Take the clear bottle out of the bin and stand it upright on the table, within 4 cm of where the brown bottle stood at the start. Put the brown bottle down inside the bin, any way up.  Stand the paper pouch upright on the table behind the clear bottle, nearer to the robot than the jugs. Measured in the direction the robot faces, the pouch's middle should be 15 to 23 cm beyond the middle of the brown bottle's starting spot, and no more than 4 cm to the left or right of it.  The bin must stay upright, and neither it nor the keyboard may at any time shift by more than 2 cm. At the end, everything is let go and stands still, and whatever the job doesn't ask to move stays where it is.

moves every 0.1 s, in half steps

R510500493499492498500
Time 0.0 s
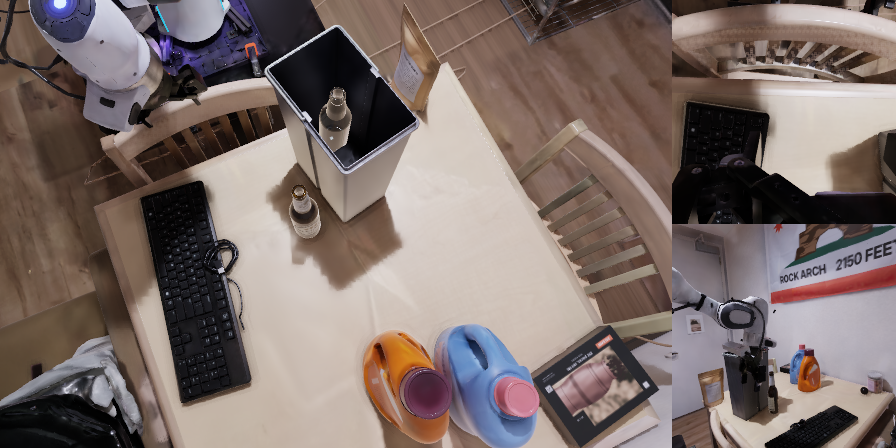C575 R428691354499598518590493542088e407589455

R520500486498486496500
R539498474497472493500
R554496460493464490500
R568496452491456486494
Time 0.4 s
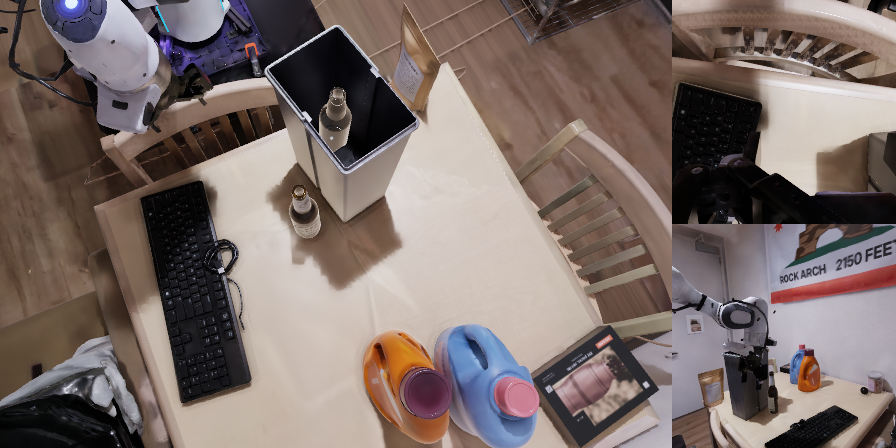C575 R432691352500599516584492554087e407589454

R572496447492452484494
R573496444492450484493
R572496443492448484500
R570496444492448484495
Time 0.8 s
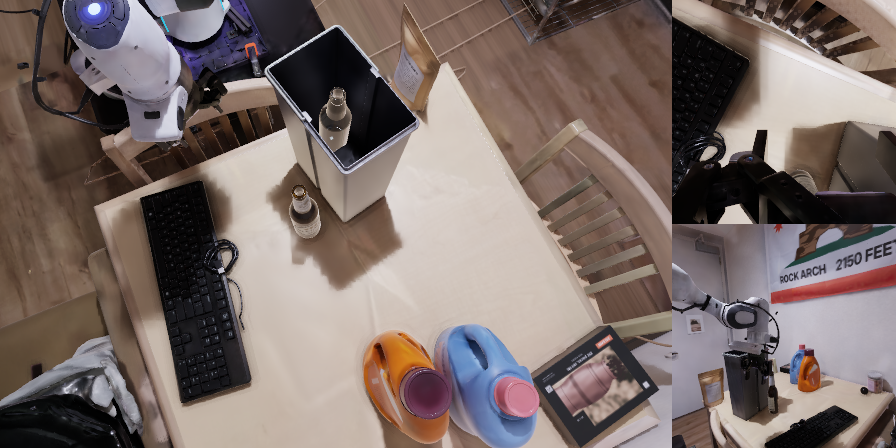C575 R442691346503599513567489573079e409589449

R570496444492448484500
R570496444492448484495
R570494444492448484500
R571494445492448484500
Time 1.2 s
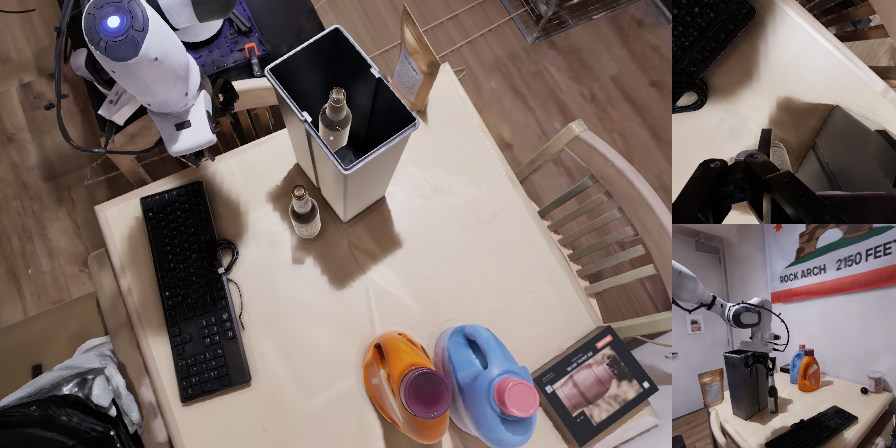C575 R451691340507599510545488588073e413589443

R571494445492450484500
R570496444491450482500
R570496444491448482500
R570496444492448484493
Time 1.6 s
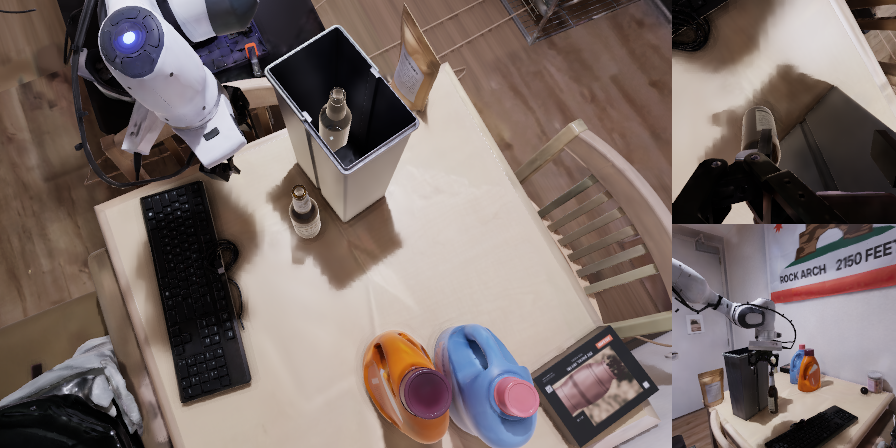C575 R460690334512599509521488597073e416590438

R572496443492448484493
R575496444492448484492
R577496443492448484500
R575496444492448484500
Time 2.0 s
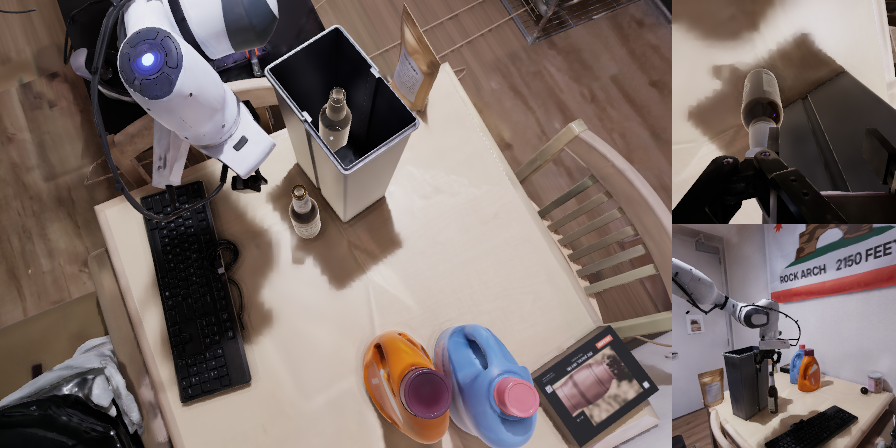C575 R468690329516598509498491600063e420592432

R570494448492452484500
R557494457494462487500
R549494463497468488496
R542494468497474490495
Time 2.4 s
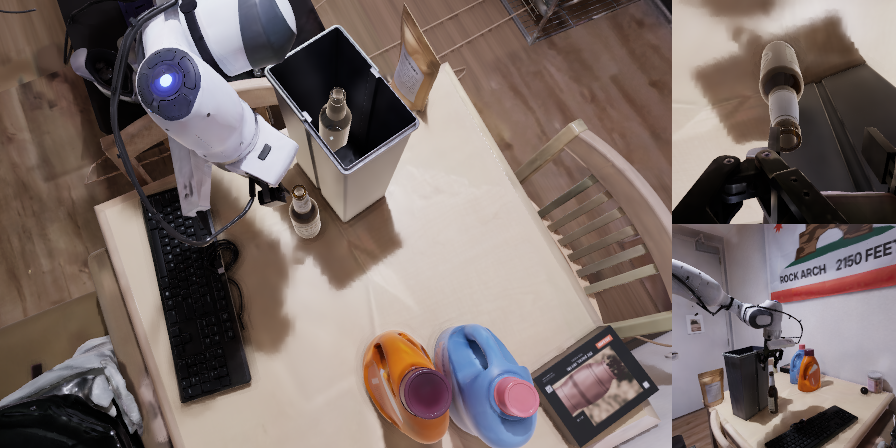C575 R477690322520598508476497597061e424595426

R539492474498476492500
R534492479500480491500
R530492483501482493500
R526492485501484493500
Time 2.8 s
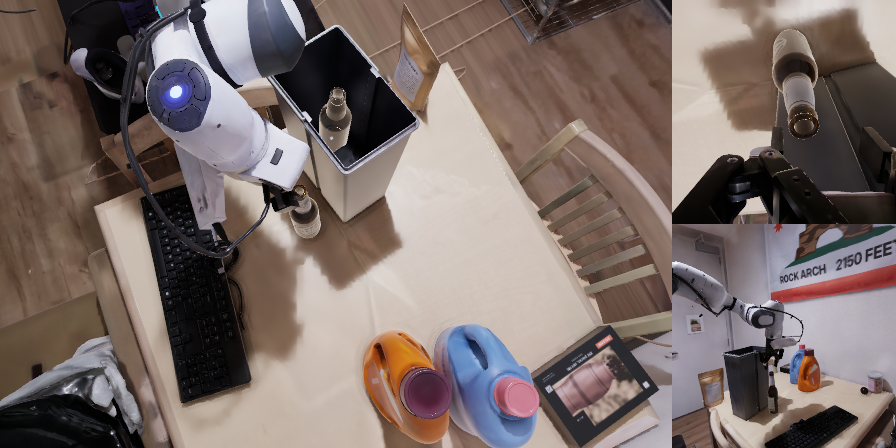C575 R481690320521597509467499594059e426596423

R525494483501484493500
R526494485501484493500
R523494487501486493500
R517494489502490495500
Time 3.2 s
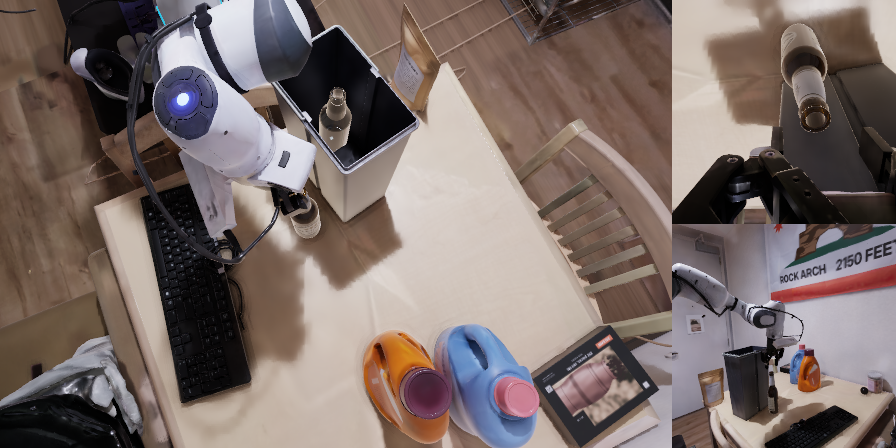C575 R483690318522597509462500592059e427597422

R514494491502494495500
R511492495503496496500
R509492496505496496500
R507492497505496496500
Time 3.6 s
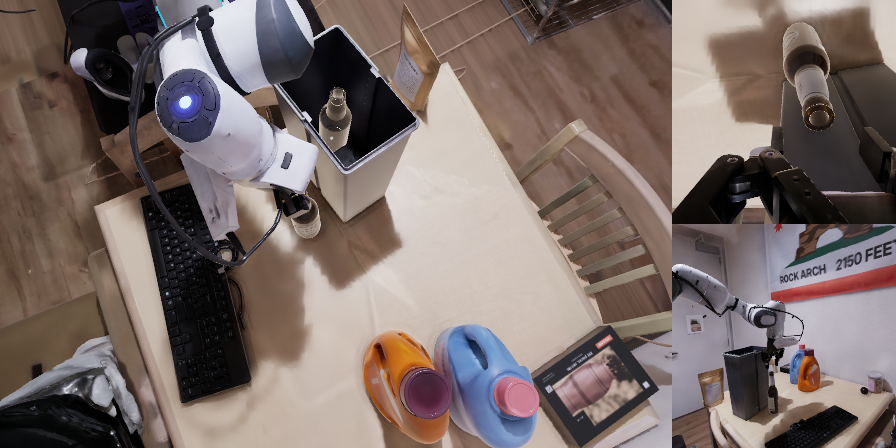C575 R483690318522597509460500592059e427597421

R507494497502498495500
R507496497
R505498497
hold
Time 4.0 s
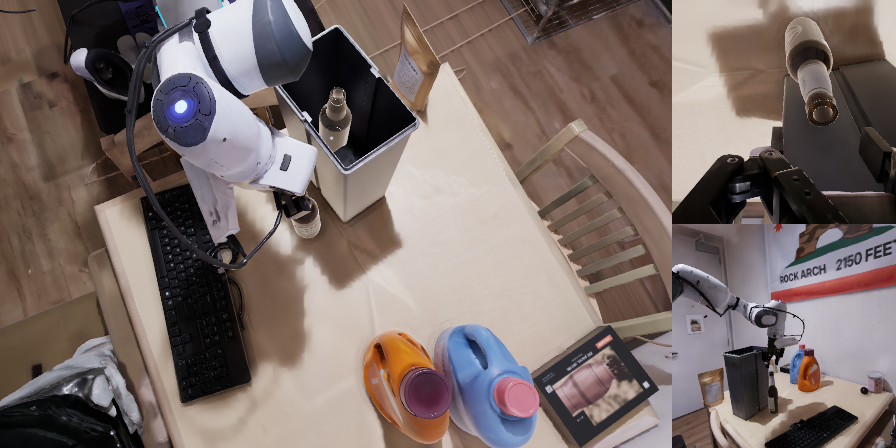C575 R484689317524597510460500591059e427598420

hold
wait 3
R497514504
R498530505
R497550508500500500494
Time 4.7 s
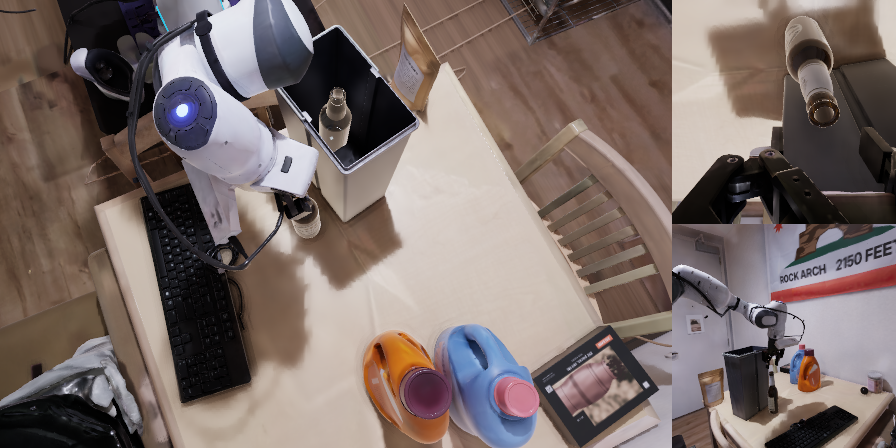C575 R484691318524597511459499591058e428598419

R495568509500500500494
R496568506498500501494
R497560504
R499538503
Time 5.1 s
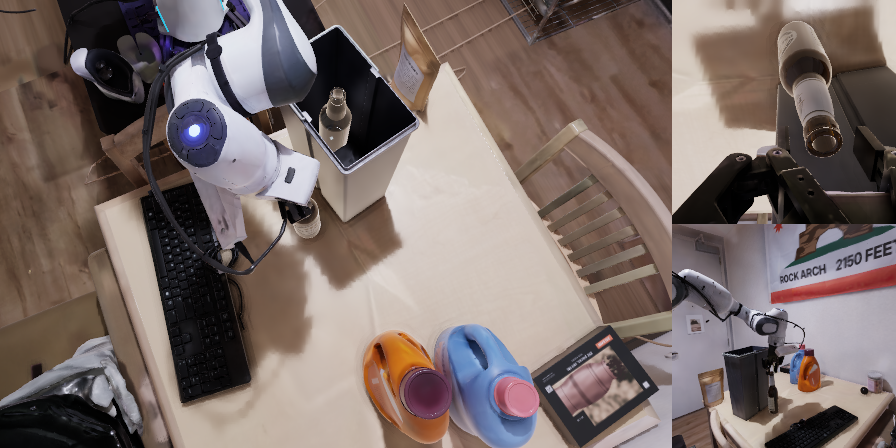C575 R484700319523596513459497591051e429599417

R498520501495502498500
R498508501495502498460
R497502499495502498460
R498502501495502498460
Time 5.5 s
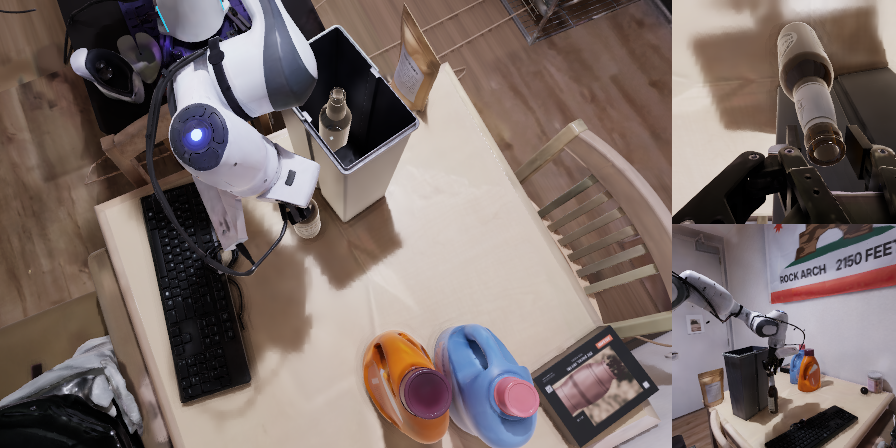C575 R484701319523596513459497591038e429600417

R498502501493502499461
R499502503495500498471
R498502505496500500474
R498502505497500499474
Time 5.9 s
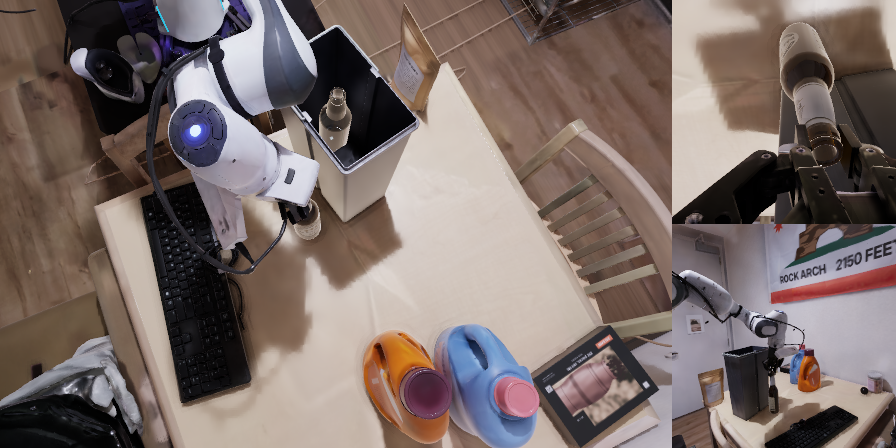C575 R484701318524597511459499591026e429599418

R497502504498500501474
R497502504
hold
hold
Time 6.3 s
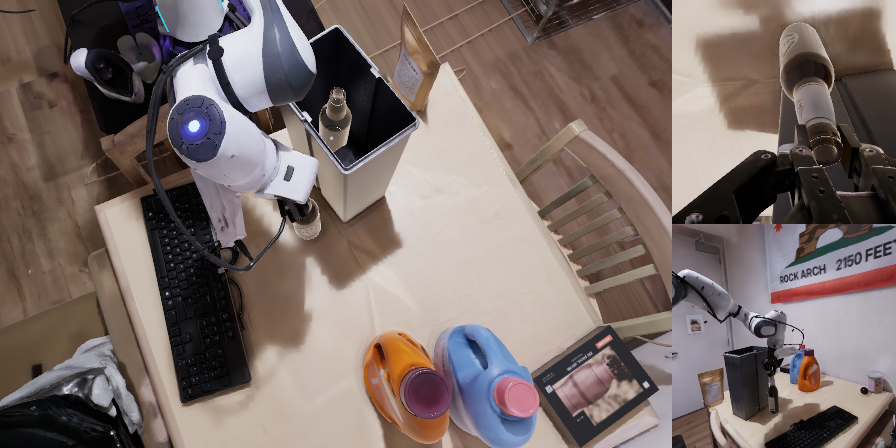C575 R484701319524597510459500591026e428599418

hold
R498478501
R497456504498500501490
R496412506497500499490
R494372510
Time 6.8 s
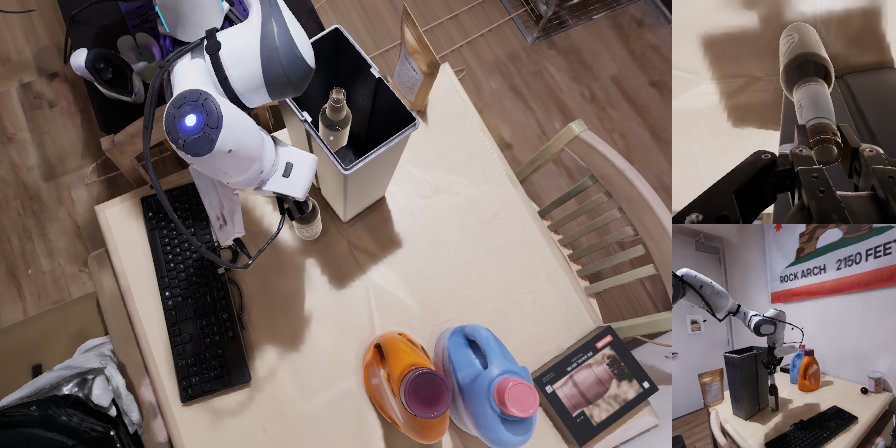C575 R484697319525596509459502591026e427598420

R492338515497500499490
R487320515496502500490
R484316512
R481320511496504502490
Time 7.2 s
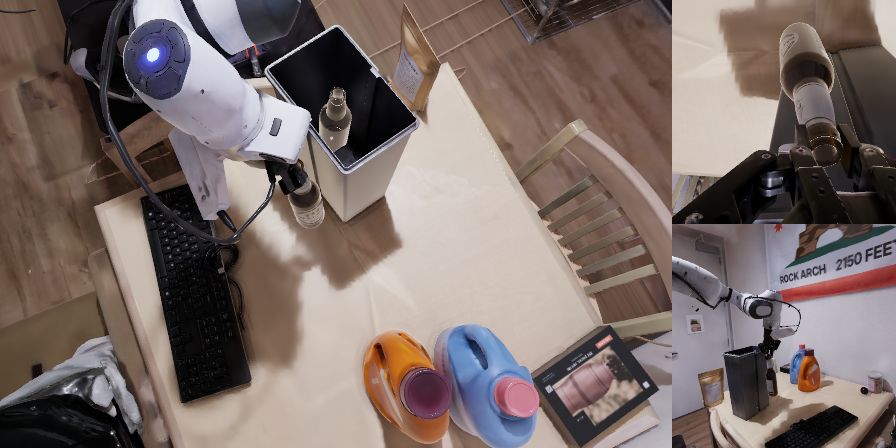C575 R485674321528596506458506590026e423594428

R482324509
R481328507497504504490
R482330504497504504490
R481330502497504504490
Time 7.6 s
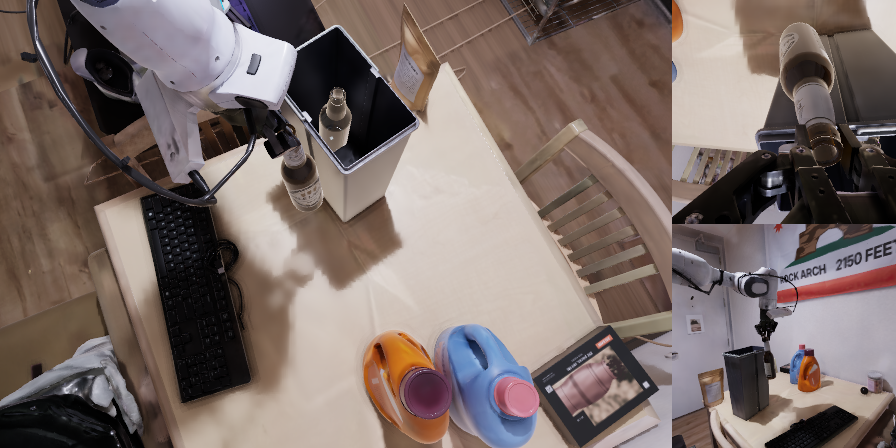C575 R484650323530595504457510590026e420592432

R481330502497506504490
R482330500497506504490
R482330500497506504490
R482330500497506504490
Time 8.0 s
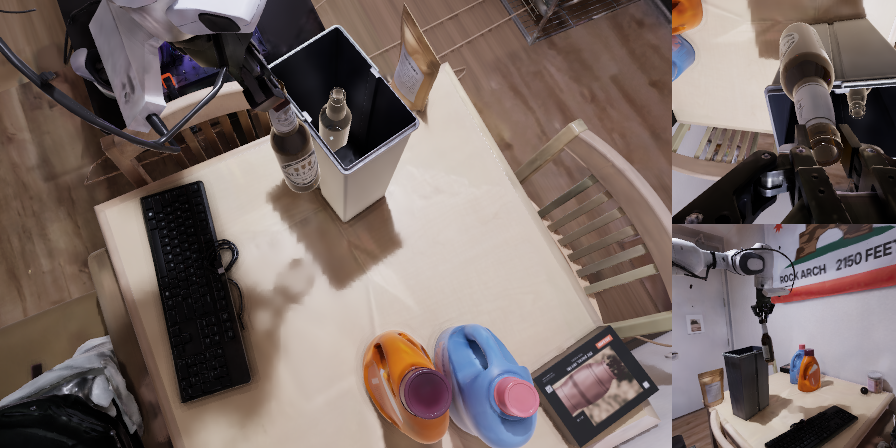C575 R482625326531595501458513590026e420592433

R503342505500514504490
R524356508503522505490
R553404517507534505490
R576444523510542506490
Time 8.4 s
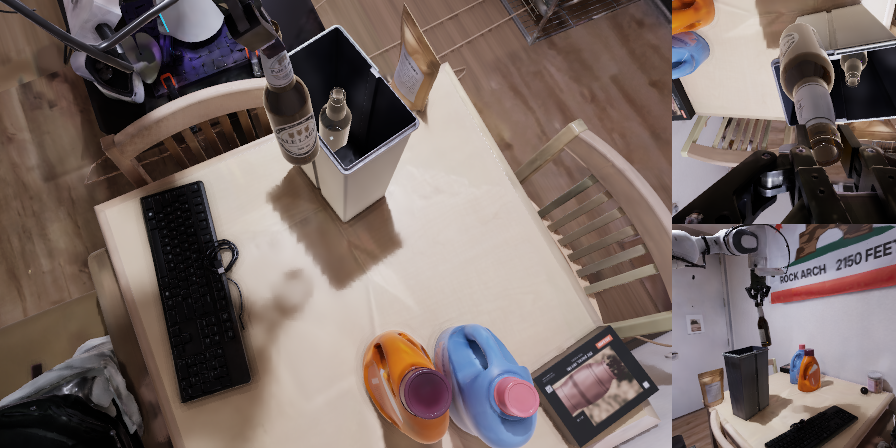C575 R485606329532595498466513593026e422593429

R569476518510536506490
R567490523512538507490
R564494527511544508490
R548492521508538507490
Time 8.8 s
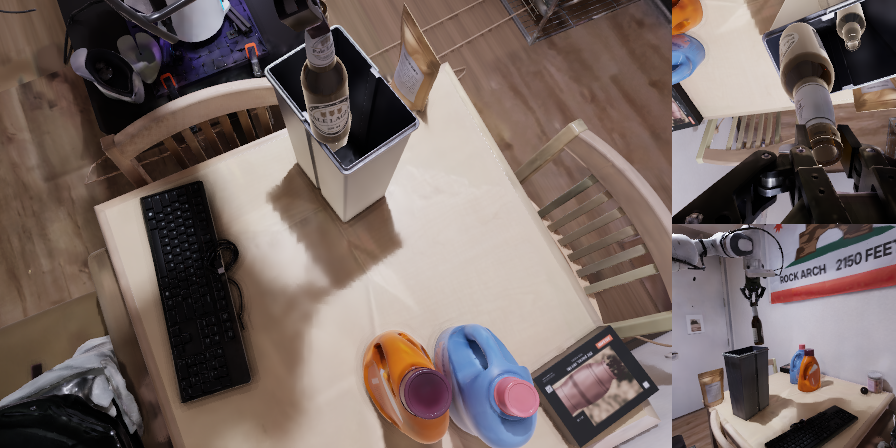C575 R497606335530595499482507598026e425594428

R556492524508540507490
R563494525507544505490
R553494517504540505490
R542522509503532505490
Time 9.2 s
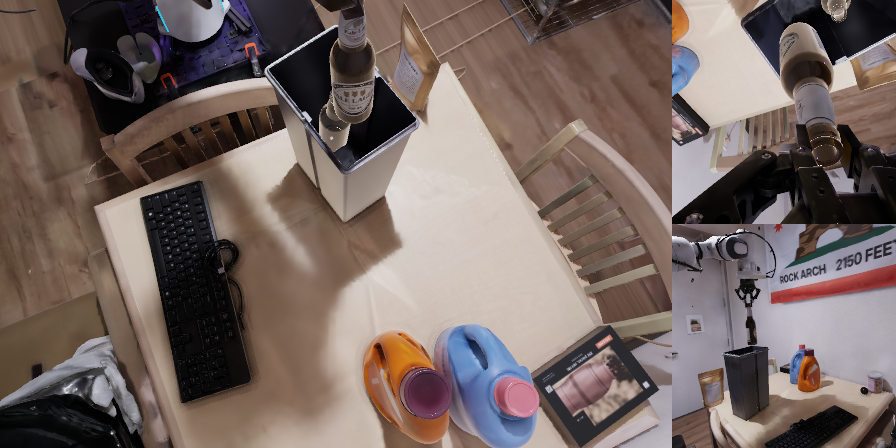C575 R506606340529596499498502600026e427594430

R530550503501528506490
R521572501501524506490
R508586503501518506490
R496588506500514504490
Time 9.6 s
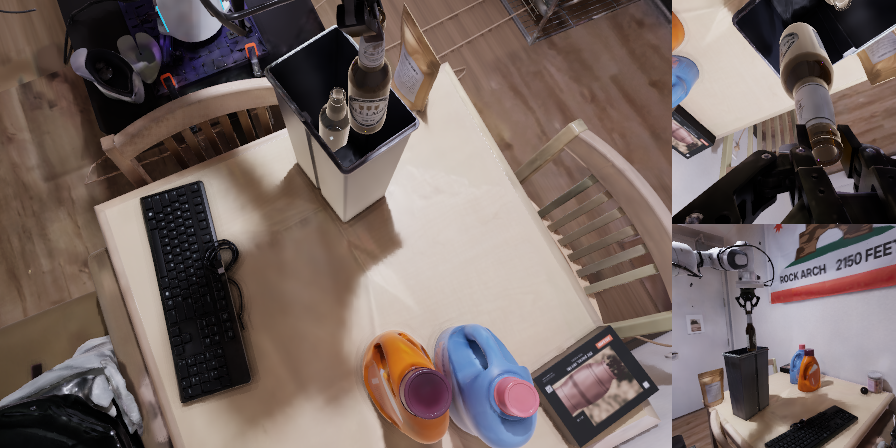C575 R512618340528596499506500600026e427593432

R487590506499510503490
R482564509497510504490
R483564511497508504490
R485566510497506504490
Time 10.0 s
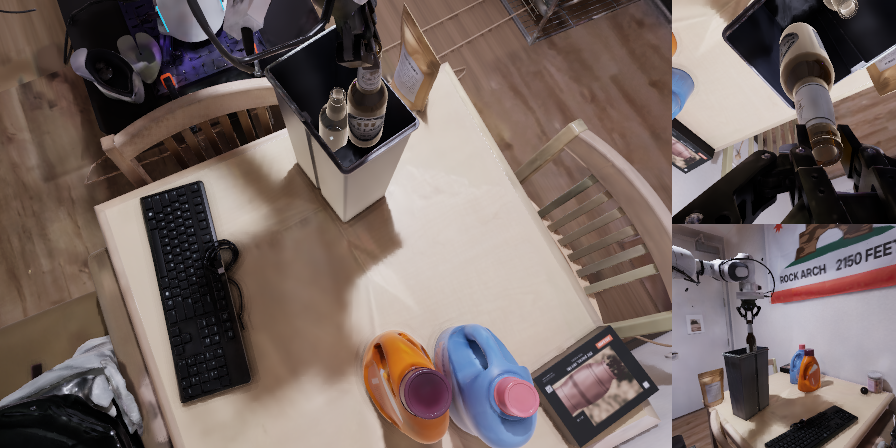C575 R511630340528596499509499600026e425592436

R487576506497504504490
R488560503495504504490
R488564503495502504490
R489566501
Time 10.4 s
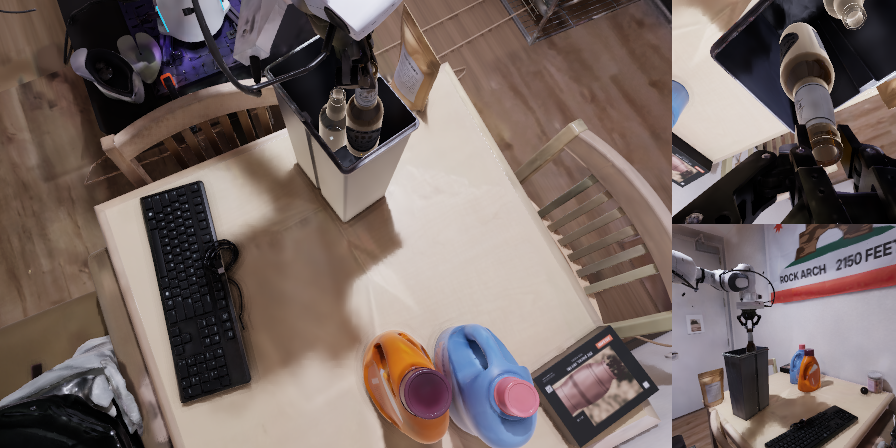C575 R511641340527596499510498599026e423591438

R489574501
R489556501
R491560500
R494562501
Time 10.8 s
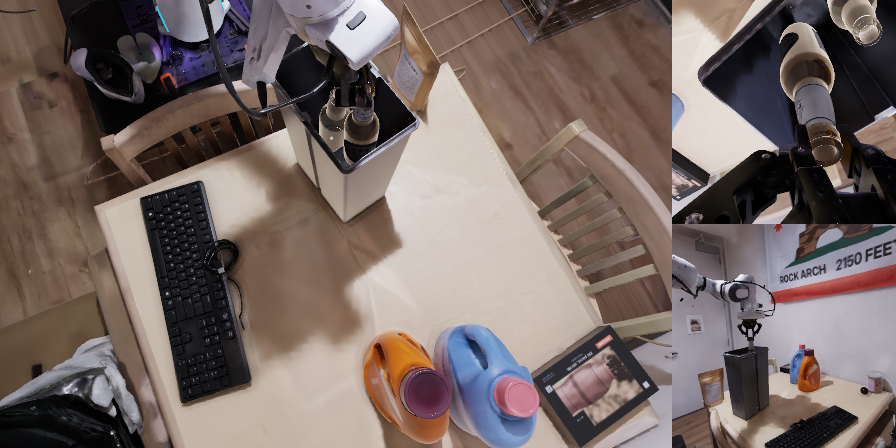C575 R511655340526597499510499599026e423591439

R494570501
R494554501
R496550500
R497542499
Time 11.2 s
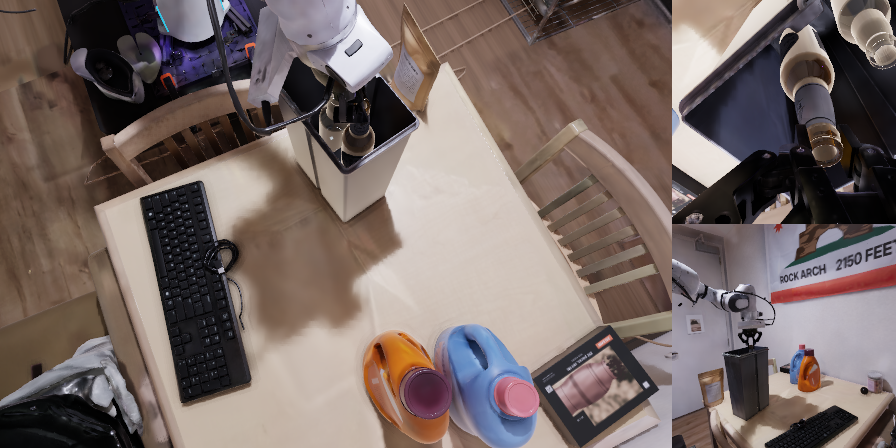C575 R510666340525597498510499599026e423591439

R501538497
R503532496
R505526496
R506510495
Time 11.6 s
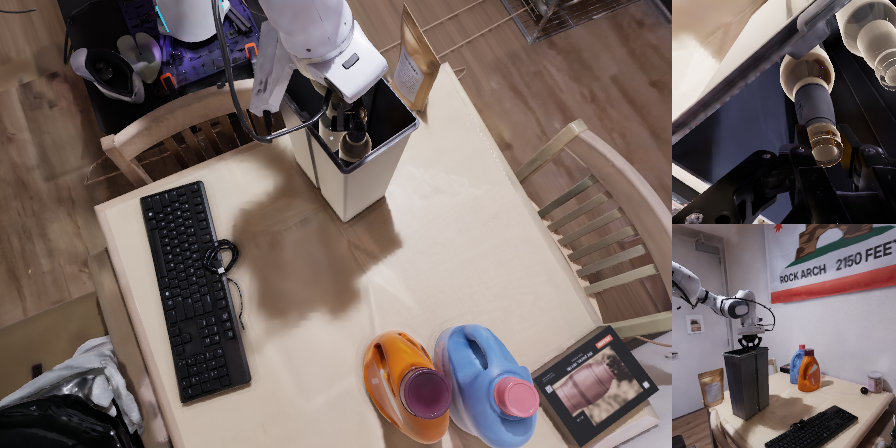C575 R509674341525597498510500599026e423591439

R508506494
R510504493
R510506493
R510508493
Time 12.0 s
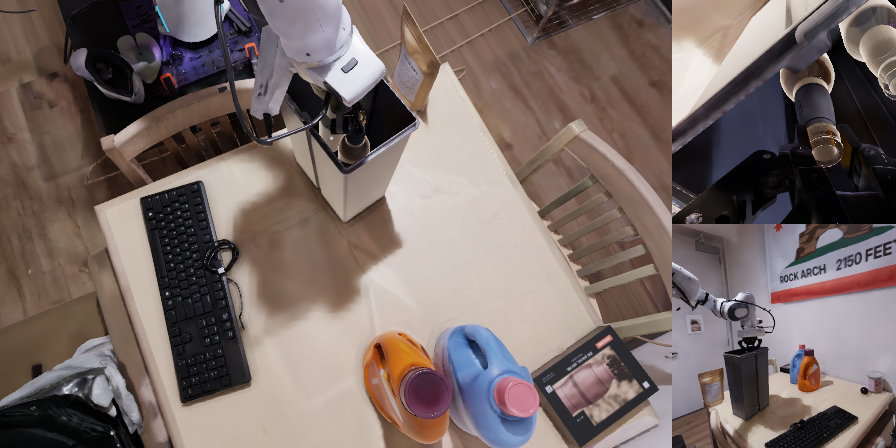C575 R509676341525597497510500599026e423591439

R511508490
R511508490
R512506492
R512506492
R510506493
R510506493
R510506493
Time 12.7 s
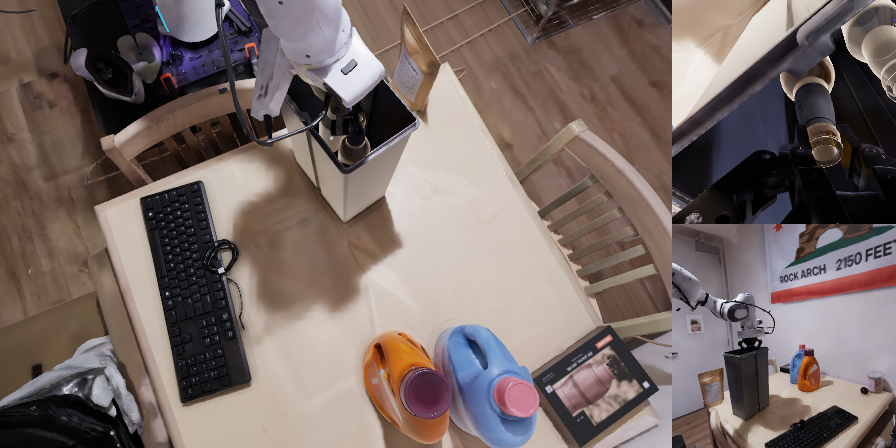C575 R509677341525597497510501599026e423591439

R510506493
R508506494
R506506495
R506506495
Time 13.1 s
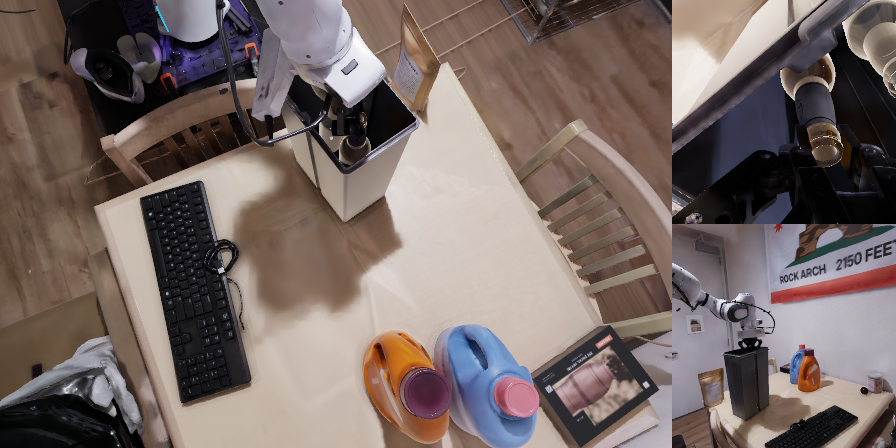C575 R509677341526597496510501599026e423591439

R506506495503500501514
R506506495503500501512
R506506495503500501512
R504504494502500499505
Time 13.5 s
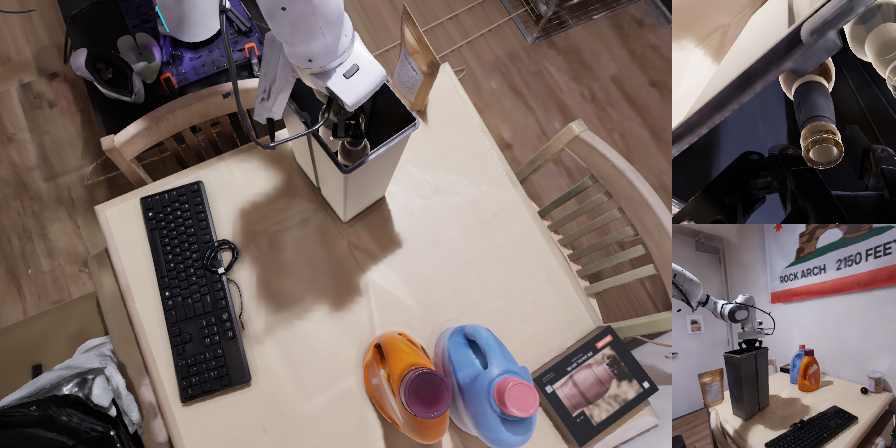C575 R510679341525597497510500599038e424591438

R504494494
R502488495
R498486496
R497490499
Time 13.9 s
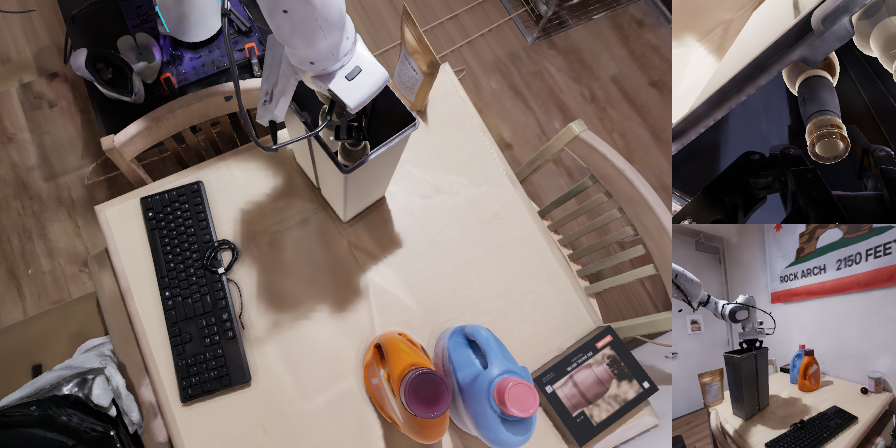C575 R511678340526596497510501599037e424591437

R495496503
R494498505
R494500505
R492478506
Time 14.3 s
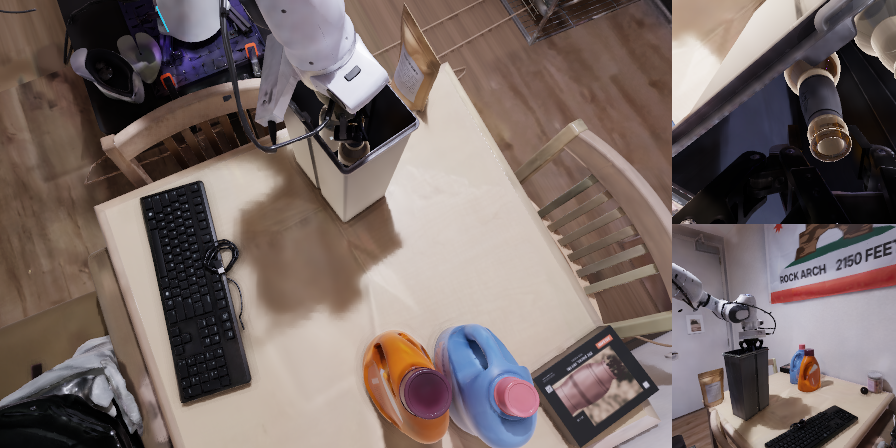C575 R511678340526596497511500599037e424591438

R492454506
R491412509
R490380512500502500500
R503392534498514501500
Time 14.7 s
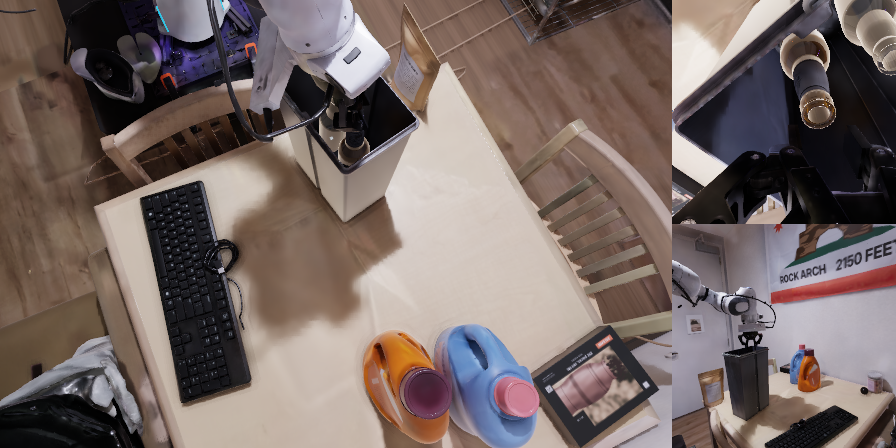C575 R510669340527596498509499600037e423591439

R516416557498526501500
R525448570497532504500
R533478582497536504500
R531498587495540504500
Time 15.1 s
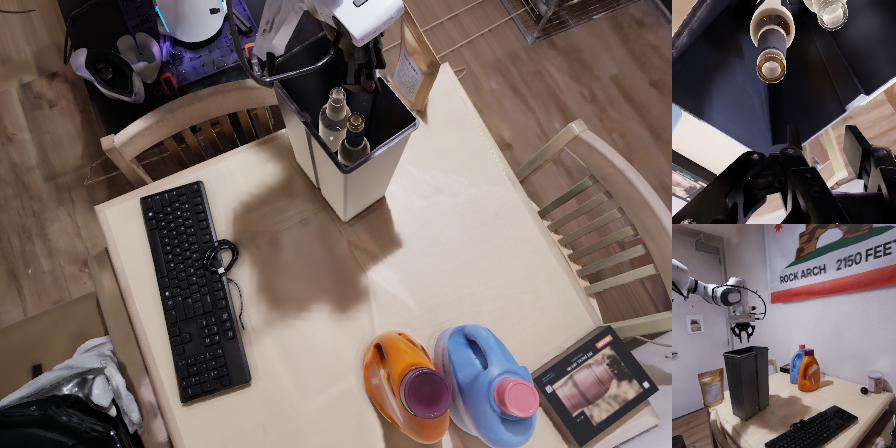C575 R516656350528596496523498597037e419589445

R524508577495538504500
R523516575492542502500
R525522575489546501500
R518522560489540501500
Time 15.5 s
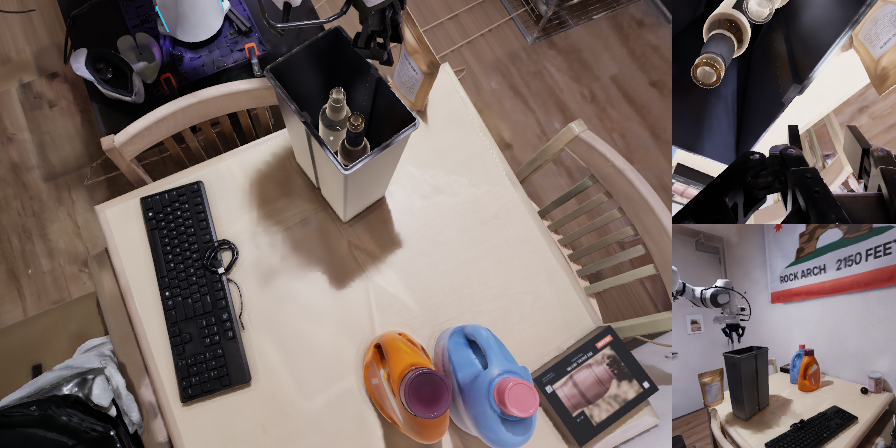C575 R522657362526596491541497591037e417589451

R518530565489540501500
R518536565490544498500
R513532549490538498500
R513540554488536499500
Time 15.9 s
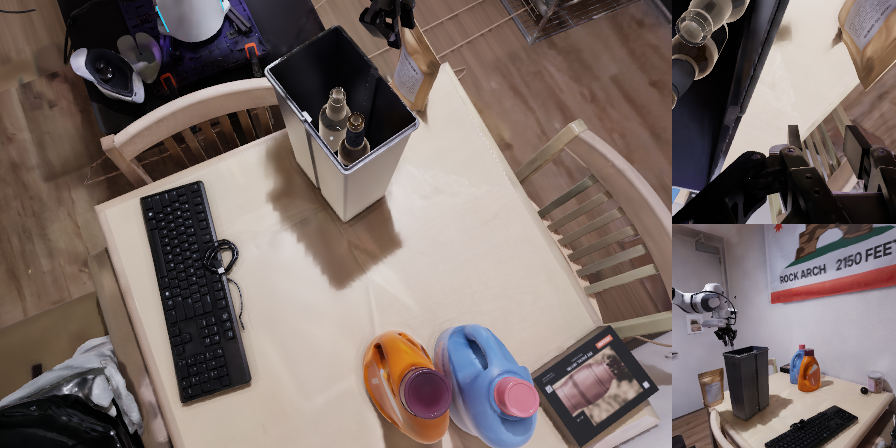C575 R526662371524596486556498583037e416589455

R515546557488538499500
R515548557488538499500
R517556563490536498500
R517558563490536498500
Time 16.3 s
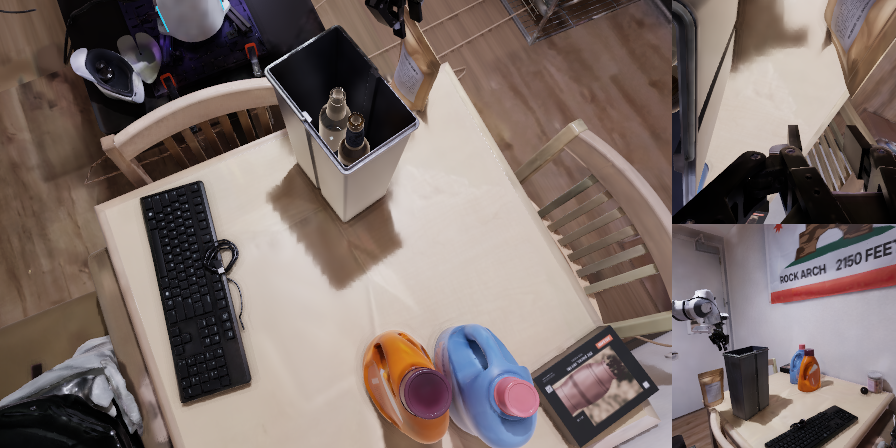C575 R530669381521596481570499572037e416589458

R517562563490536498500
R511548546490526498500
R513550545490524498500
R515554544489526496500
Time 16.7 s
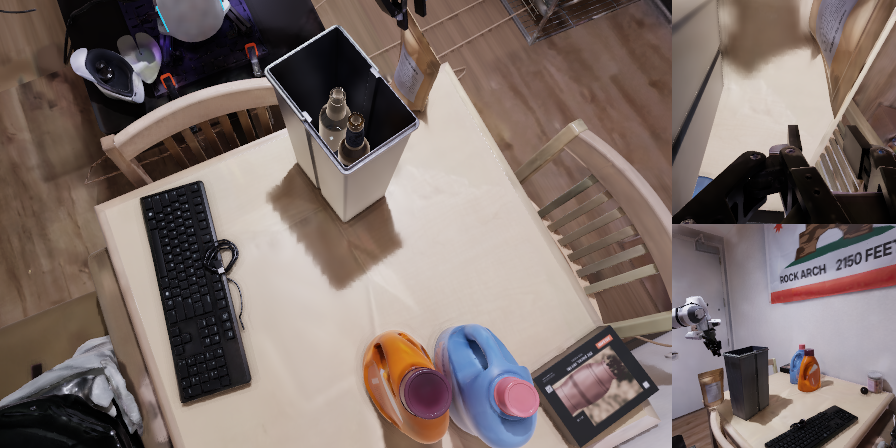C575 R533675389519596478577499563037e417589459

R518564551489528496500
R516554541490522498500
R517554539492520497506
R517548530492520497506
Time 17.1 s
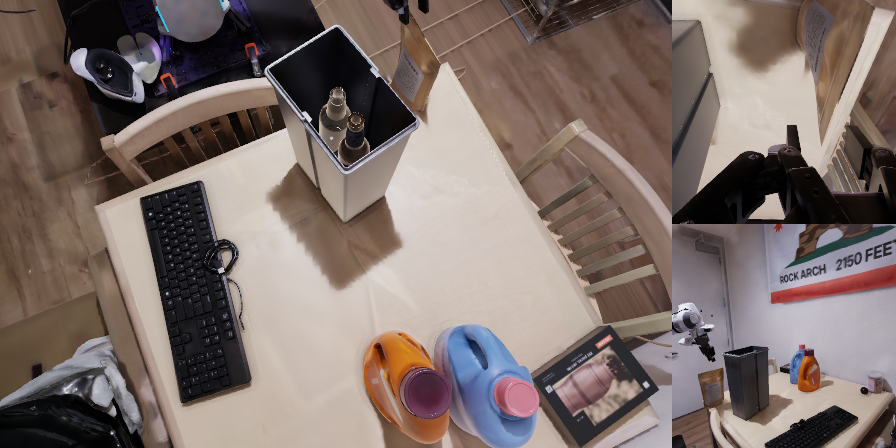C575 R535684398516595475585500553041e419589460

R516546528492518497500
R517544525492516497500
R515538522494512496500
R511528513494510496500
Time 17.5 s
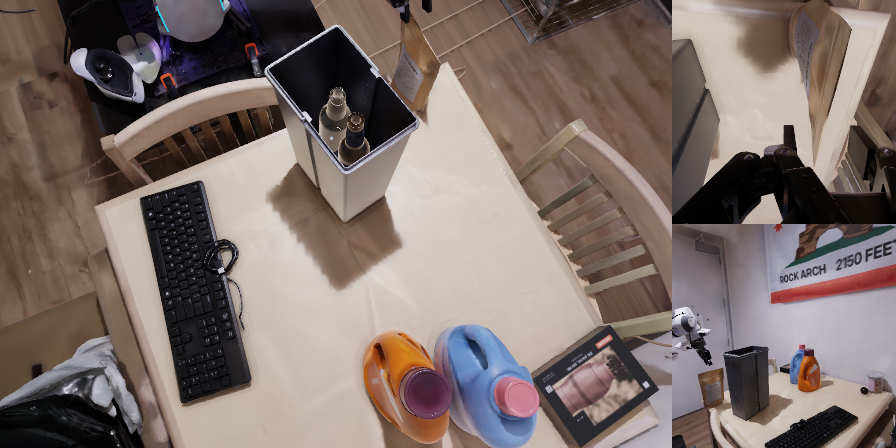C575 R537689402514595473588500547043e421589458

R509522509494508496500
R508520507491506495500
R509520509491506495500
R508522512494506496500
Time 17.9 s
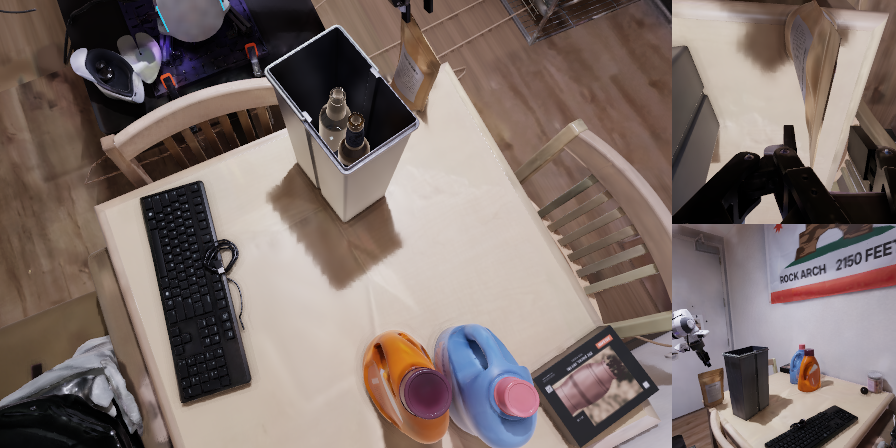C575 R538691404513595472590500544043e422589458

R508522512494506496500
R507522510494506496500
R507518505494504496500
R505514502494502496500
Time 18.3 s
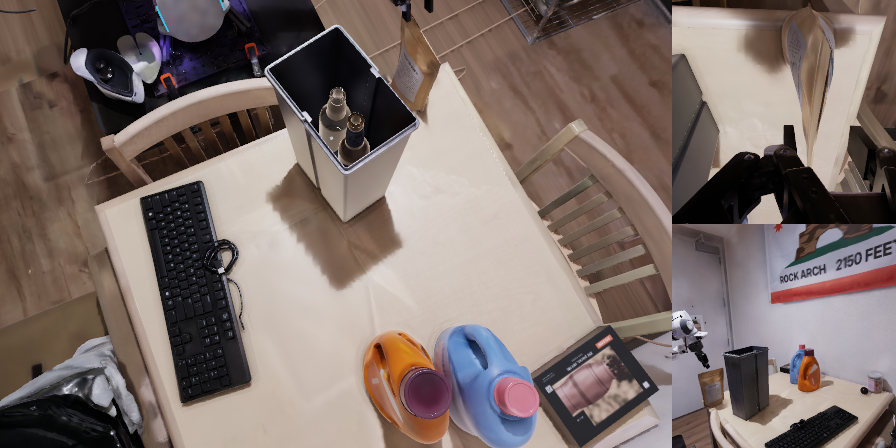C575 R539693406513595472591500542043e423589457

R504510500494502496500
R504508498494502496500
R504506498494502496500
R504506498494500496500
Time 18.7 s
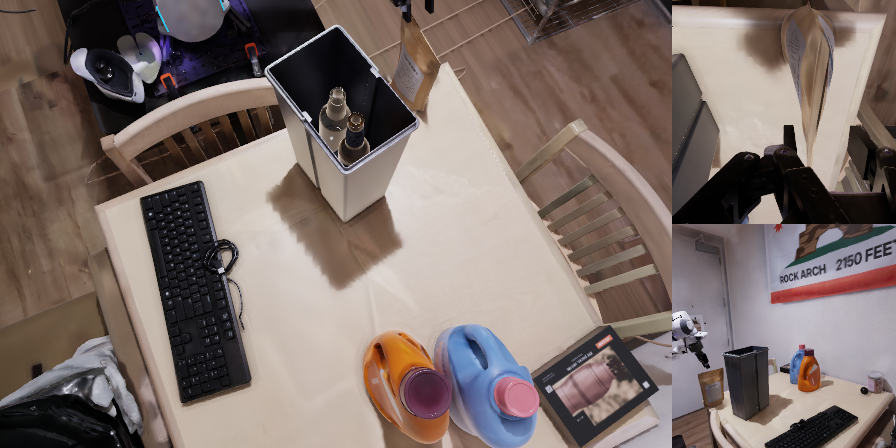C575 R539693406513595471591500541043e424589457

R503508501
R498506501
hold
hold
